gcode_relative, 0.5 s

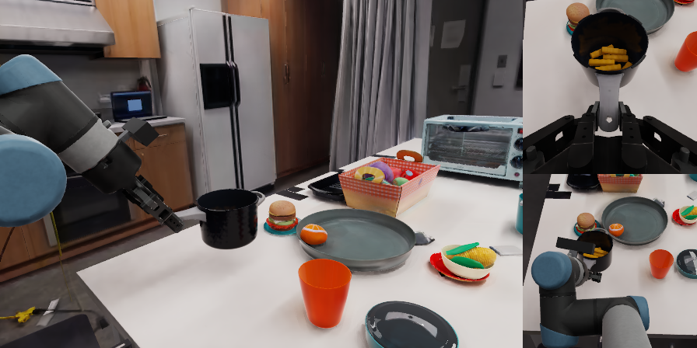R 339 169 141, 58 -4 -82, -9 -100 -2, 22. Camera 154 -330 356, 59 76 -27, 78 -62 -5

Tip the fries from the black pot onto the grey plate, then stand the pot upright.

G91 G1 X122.9 Y14.3 Z38.3 A16.3 B13.7 C-14.8 S0.3
